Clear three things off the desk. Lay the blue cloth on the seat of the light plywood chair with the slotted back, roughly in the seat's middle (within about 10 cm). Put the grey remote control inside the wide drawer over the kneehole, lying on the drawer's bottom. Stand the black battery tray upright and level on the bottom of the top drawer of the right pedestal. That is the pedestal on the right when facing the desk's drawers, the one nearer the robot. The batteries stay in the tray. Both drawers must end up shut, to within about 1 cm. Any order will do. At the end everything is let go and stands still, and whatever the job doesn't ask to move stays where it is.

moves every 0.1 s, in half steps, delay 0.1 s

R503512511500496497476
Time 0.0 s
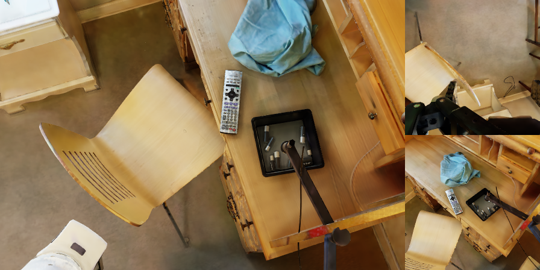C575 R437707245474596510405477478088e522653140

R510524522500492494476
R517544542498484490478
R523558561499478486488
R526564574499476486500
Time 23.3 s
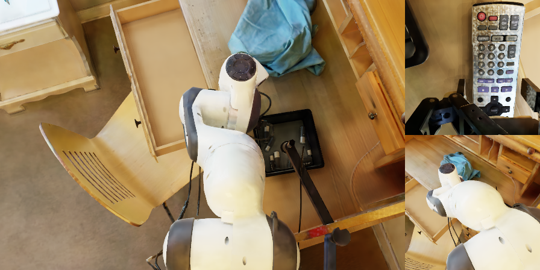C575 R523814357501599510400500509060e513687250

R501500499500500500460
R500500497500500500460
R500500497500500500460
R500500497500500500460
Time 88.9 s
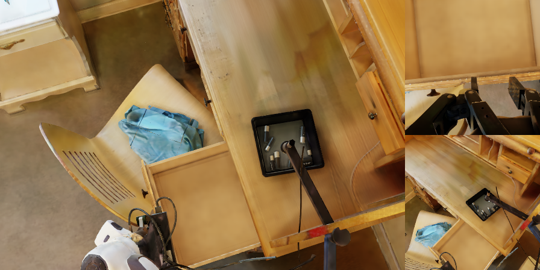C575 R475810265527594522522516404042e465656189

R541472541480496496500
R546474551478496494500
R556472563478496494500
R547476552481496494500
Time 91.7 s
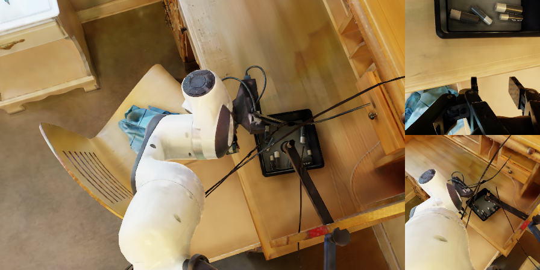C575 R526793327527596490516486402042e486668233

R562522536484496500500
R567524533484496500500
R577524534484496500500
R559524523484498500500
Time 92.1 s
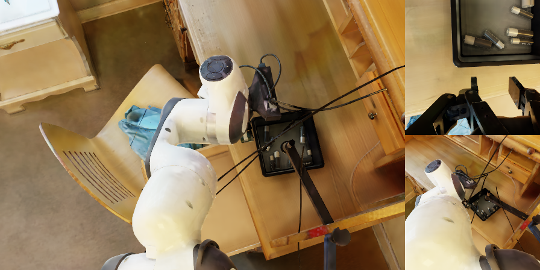C575 R536793333528596490516485402042e489673238

R558524528486498501500
R556524531486498501500
R556524533486498501500
R553524531486498501500
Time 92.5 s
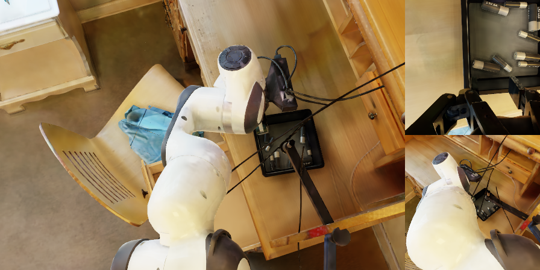C575 R545793339528595490516485402042e494677243

R543526527485498502500
R533526524486498504500
R524526518486498504500
R518526513487498502500
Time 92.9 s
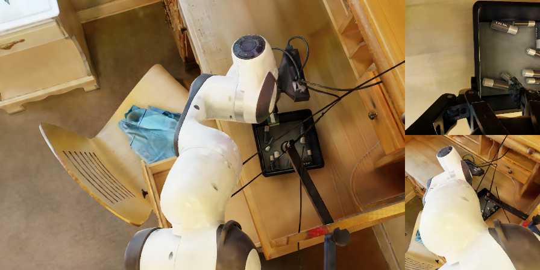C575 R551793344528595490516485402042e497682247

R515526508487498502500
R513526506486498504500
R513526503486498504500
R513526503486498504500
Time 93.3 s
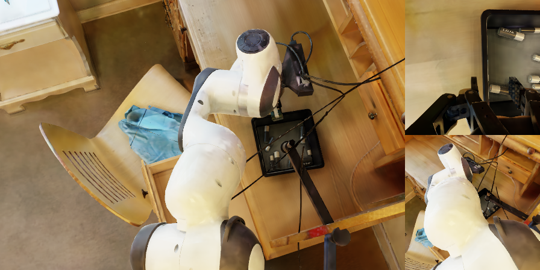C575 R553793347528595490516485402042e499685249

R513526501486498504500
R510526495486498504500
R505526491486498504500
R501526487486498504500
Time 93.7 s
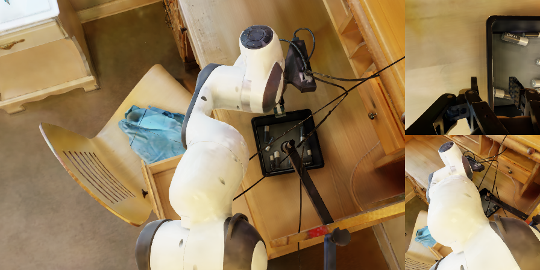C575 R555793349529595490516484403042e500687250

R499526486486498504500
R500526484486498504500
R500524484486500504500
R503522487490500502500
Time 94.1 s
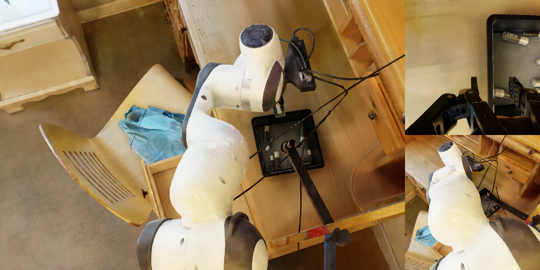C575 R554794348528595487517482403042e501688250

R504514493492500501500
R502506494
R500500497
R500496500
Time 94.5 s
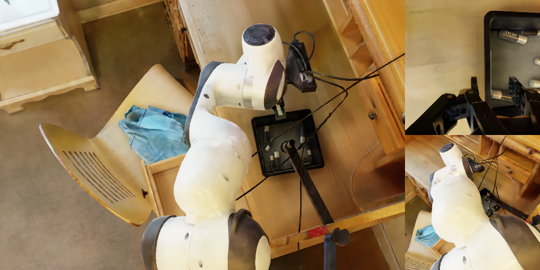C575 R555797347527595484517479404042e502690252

R500496500
R501496499
R501498496
R501498496
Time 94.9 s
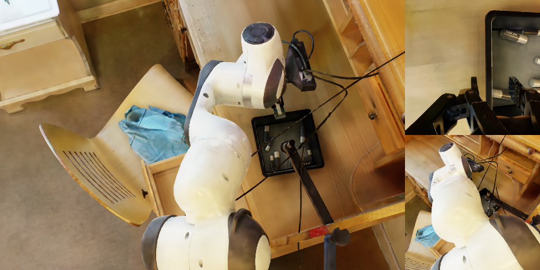C575 R555796348527595484517479404042e502690252

R501498496
R501498496
R501498496
R501498496
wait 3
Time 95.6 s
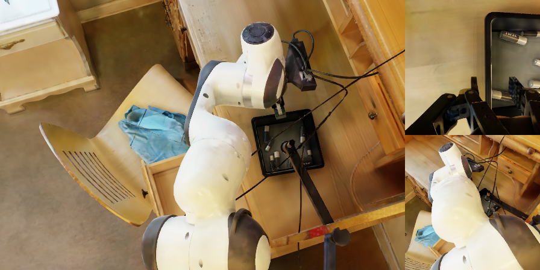C575 R555797347527595483517478404042e502690252

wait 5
R500510497
R504522496
R511546491
R518566492
R521572497
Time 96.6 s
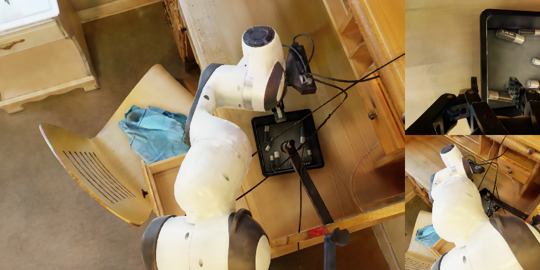C575 R555800345527595482517477404042e502691252

R524572503
R523560507
R519548512505500497500
R514532515507500498460
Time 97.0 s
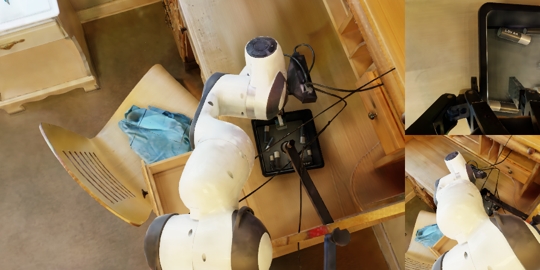C575 R557807343526595481516477404042e503693253

R509522516507498498460
R508516518506498500460
R508514515504498498470
R508514515504500498479
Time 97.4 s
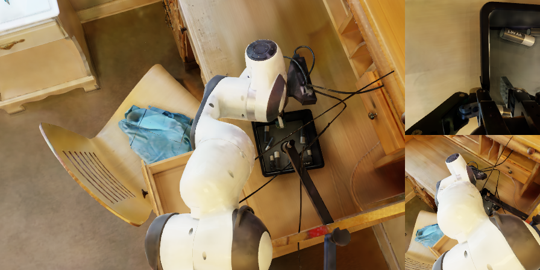C575 R557809343527595482516477404012e503693253

R508514515504500498488
R509512514
R508512512
R506512511
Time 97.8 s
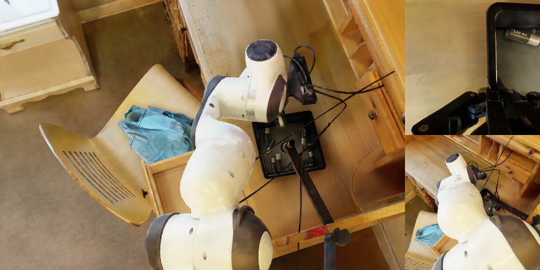C575 R558809343527595483516478404004e503694253

R505512510
R505512510
R505512507
R503512505
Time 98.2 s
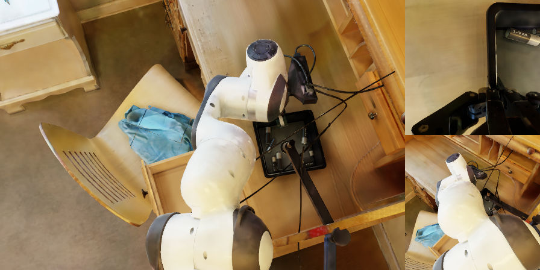C575 R558809344527595484516479404004e503693253

R502502504
R502492504
R496472499
R488454495
R465452477500496500496
R440452460
R435456450
R421462438497496500496
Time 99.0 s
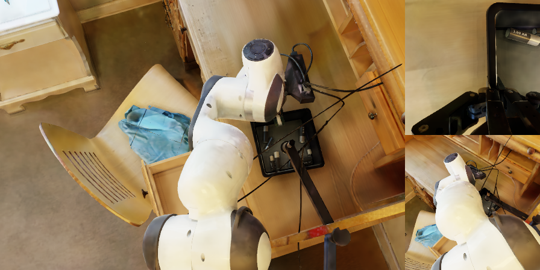C575 R553807344528595485518480404004e501691252

R417466431
R424468432499496501496
R418468433
R414468434499496501497
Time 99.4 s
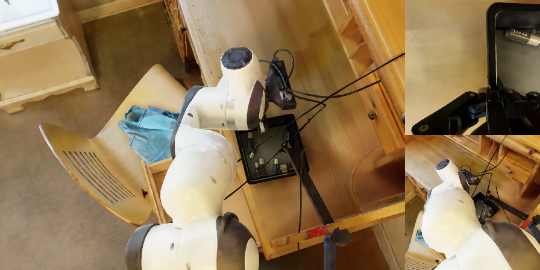C575 R542806338528595485520479404004e495685248

R420468440
R421468432499496501496
R422470425499494501496
R430470422
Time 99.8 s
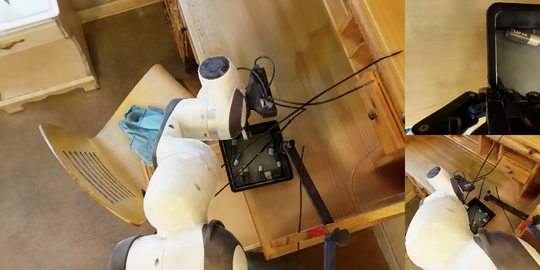C575 R530806333529595486522479405004e490679243

R430472414
R432472408499496501496
R438472410
R438472405500496503496
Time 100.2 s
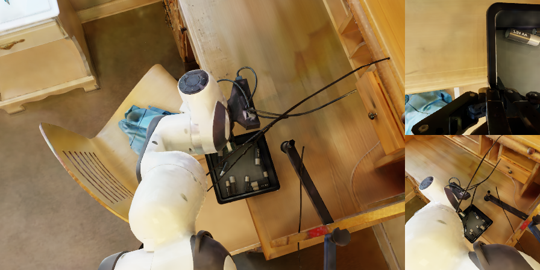C575 R521806325529595486523479405004e487674239

R437474402
R443474404500496503496
R445474403
R446474407499496501496
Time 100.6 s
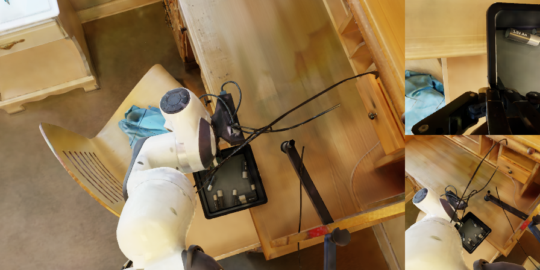C575 R511806314530595487526479406004e485668232

R452476412
R463476424
R471476434499498504496
R478476443
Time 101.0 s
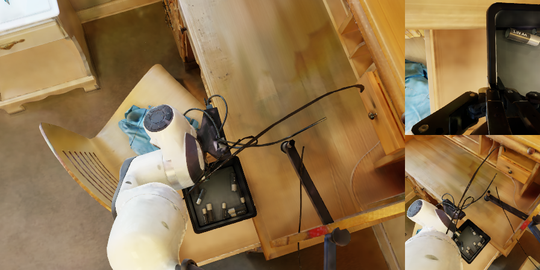C575 R504806306530595488527479406004e484664227

R483476450
R485476454
R485478457499498501496
R486480458
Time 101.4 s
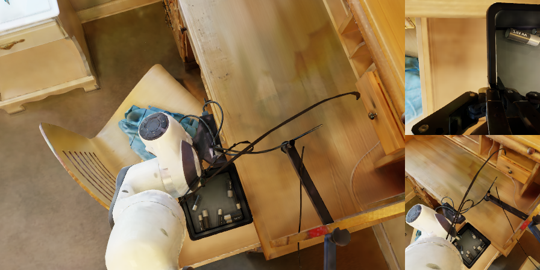C575 R502806303529595488528479406004e484662225

R485480460
R485480460
R489480464
R492478469
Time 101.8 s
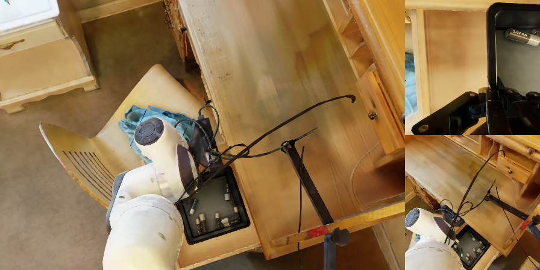C575 R500806300530595488528479406004e484661223

R497478473
R500478476
R500480476
R500480476
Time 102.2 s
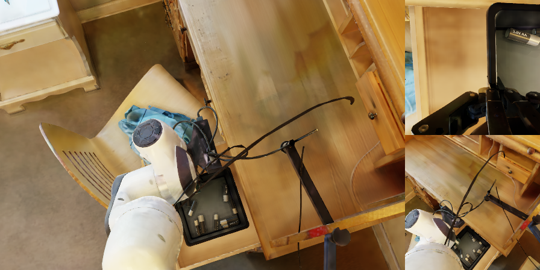C575 R499806299530595488529479406004e484660222

R500482479
R500484484
R502490491
R504496496
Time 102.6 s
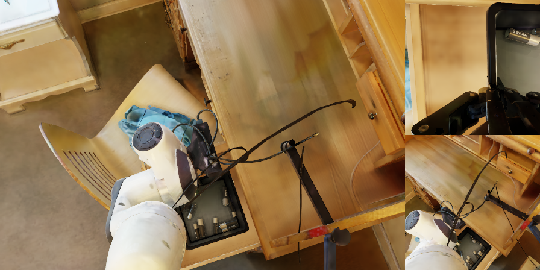C575 R499803296528595488529480406004e485658220

R506500500
R504502501
R503502503
R503502503
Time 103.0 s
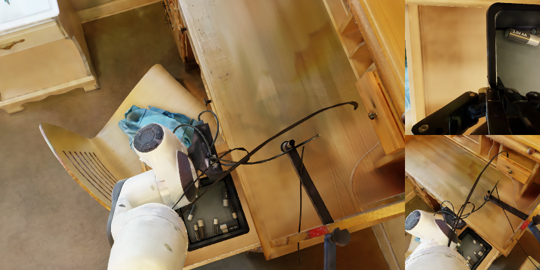C575 R499803296528595488529479406004e486658220

R501502501
R501504501
R500504503
R502502504
R502502504
R500502506
R500502506
R500502506
R500502503
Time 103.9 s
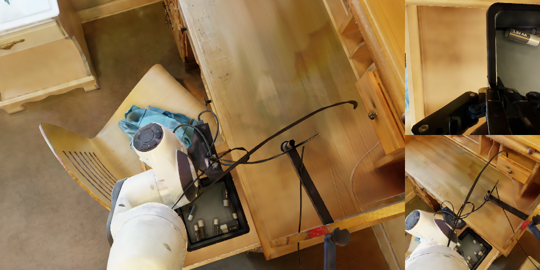C575 R499803296529595487529479407004e486658220

hold
hold
hold
hold
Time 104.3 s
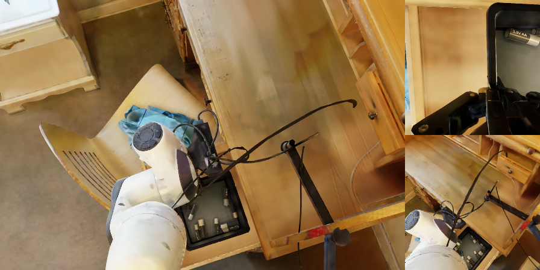C575 R499803296529595487529479407004e485659220

R499508499
R497516500
R494540500
R492560501
R489584503
R486602506
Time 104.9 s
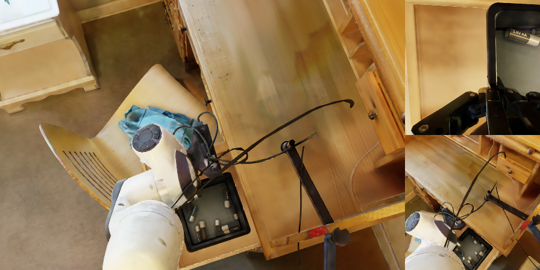C575 R500808295531594486529477407004e483661223

R488586511503502505496
R491590510503502505496
R491592513505502507496
R489582512505502507496
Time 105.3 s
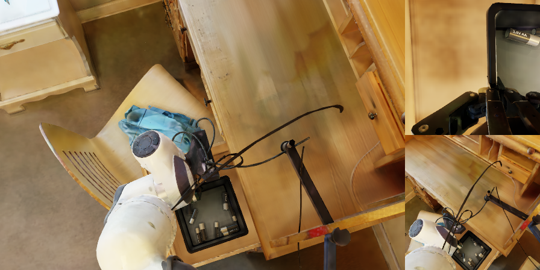C575 R499820295532594486529476407004e479668229

R491590510505502507496
R491596510505504507496
R489586509505504507496
R491586510505504507496
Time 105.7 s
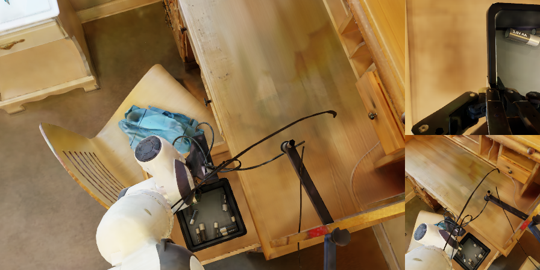C575 R499832295532594486530476408004e477676235

R491580510505504507496
R489574509506504508496
R489558509506504508496
R491550508506504508496
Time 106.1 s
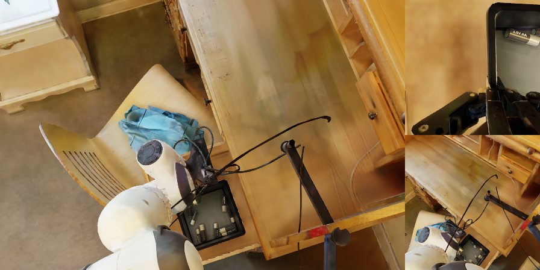C575 R499842295533593486530476408004e475683240

R491542508503504508496
R489538506503504508496
R489534506505504510496
R489530506506504508496
